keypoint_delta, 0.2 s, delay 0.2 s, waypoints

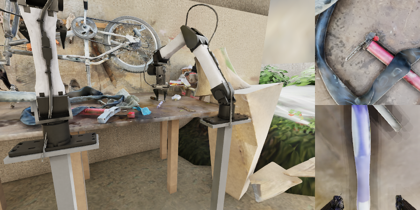R 24 169 932, 2 100 -3, 98 -3 -20, 41. L -424 -96 637, -18 88 45, 92 -2 40, 94. Camera 207, 0 22 98, 100 0 0

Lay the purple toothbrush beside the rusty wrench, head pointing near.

R497524497503499503494500504 L500500500
